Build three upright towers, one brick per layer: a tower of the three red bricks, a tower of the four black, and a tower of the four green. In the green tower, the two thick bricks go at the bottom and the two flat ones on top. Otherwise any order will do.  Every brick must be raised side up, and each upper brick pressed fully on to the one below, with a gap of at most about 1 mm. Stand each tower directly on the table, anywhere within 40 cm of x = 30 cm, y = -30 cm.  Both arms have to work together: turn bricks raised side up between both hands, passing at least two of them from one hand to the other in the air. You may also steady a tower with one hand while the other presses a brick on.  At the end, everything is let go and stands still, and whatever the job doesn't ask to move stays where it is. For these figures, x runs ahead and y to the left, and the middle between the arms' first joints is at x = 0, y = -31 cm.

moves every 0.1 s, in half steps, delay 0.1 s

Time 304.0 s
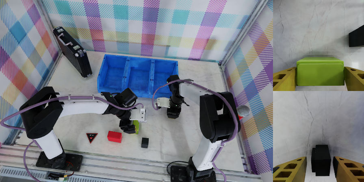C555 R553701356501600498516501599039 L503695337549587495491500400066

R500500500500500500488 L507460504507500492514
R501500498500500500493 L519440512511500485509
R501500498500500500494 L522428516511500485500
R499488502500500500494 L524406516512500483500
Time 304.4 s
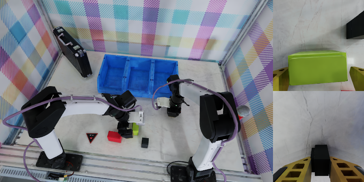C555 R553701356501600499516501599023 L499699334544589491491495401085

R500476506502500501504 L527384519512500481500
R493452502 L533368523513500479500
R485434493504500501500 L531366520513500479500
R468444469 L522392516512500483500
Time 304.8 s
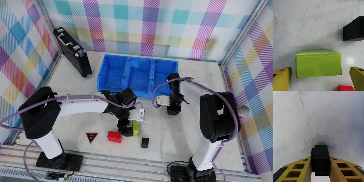C555 R552699358501600500516500599023 L500694334544589491491495401085

R456456453 L516416509511500485500
R450470446504500501500 L514430509509500486500
R466486449 L518430510511500485500
R481506454 L521428513512500483500
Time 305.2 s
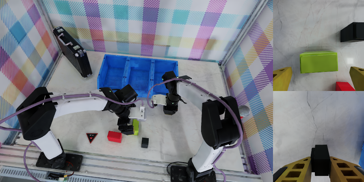C555 R545692355500600503515497599023 L500690335544590491492495401085

R488514465 L522428516512500481500
R489516469502504501500 L521434513512500483500
R488514479 L516454509509500486500
R487510488508502502500 L507480504504500495500
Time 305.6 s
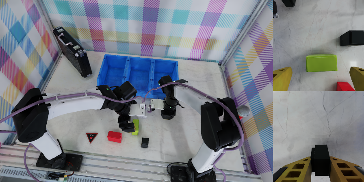C555 R544695349501600499516501599023 L502682336549587495492499400085

R487504494510502503500
R489506496510502503500 L502504501
R492508498510500503500
R494508498508500502500 L502504501
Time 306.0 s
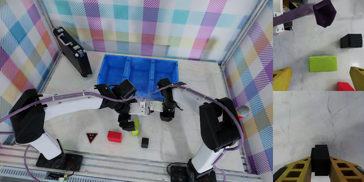C555 R542698348501600499517501599023 L503680337551586496492501400085

R494504500508500502500 L500506500
R494500500508500502500 L501506498
R495500496506500502500 L501506498
R495500494 L501506498
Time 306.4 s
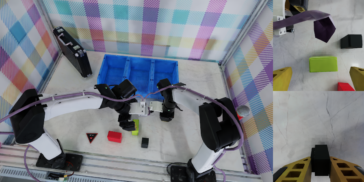C555 R542698349500600500517500598023 L503680337551586496492501400085

R495500494 L500506500
R495500494 L500506500
R497498495 L500506500
R497494501 L500506500
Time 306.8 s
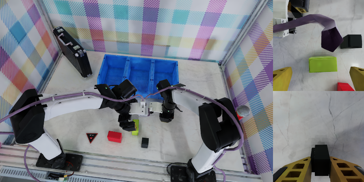C555 R542699348500600500517500599023 L503680336551586496492501400085

R499494504 L500504500
R499498502
hold
hold
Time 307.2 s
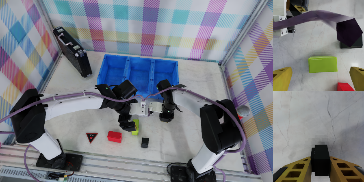C555 R542698348500600502517498598023 L503681336550586496492500400085

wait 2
R501504498
R503510497496500499500
R504514495494500498500
R504518495492500498500
R504518495492500498500
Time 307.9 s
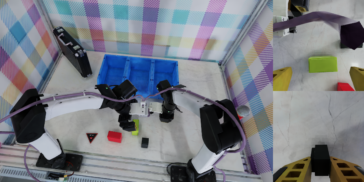C555 R542699348500600502517498598023 L503681336550586496492500400085

R504518495492500498500
R504518495492500498500
R503518497492500498500
R503514497494500498500
R501508498
hold
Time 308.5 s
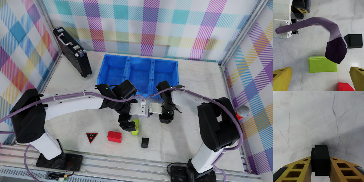C555 R542701347501600499517500599023 L503681336550586496492500400085

hold
hold
R499498502500500500514
R499496502502500501506
R499494504502500501519
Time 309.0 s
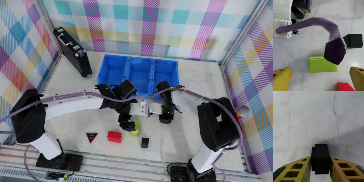C555 R542701347501600499517500599030 L503681336550586496492500400085

R499492504502500501514
R498480508504500501510
R496468511506500502500
R496446513506502502500
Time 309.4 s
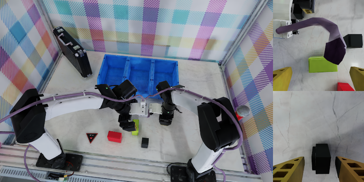C555 R542701347501600499517500599046 L503681336550586496492500400085

R496424513506502502500
R499424510504514501500
R502432501501526498500
R506452494495540496500
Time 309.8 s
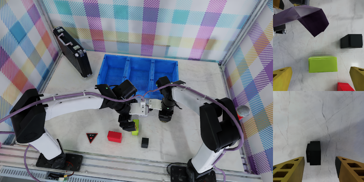C555 R541695350500600501520499598046 L503681336550586496492500400085

R509464492491550495500
R508474494490556493509
R508482494488558492509
R511490493486560491505
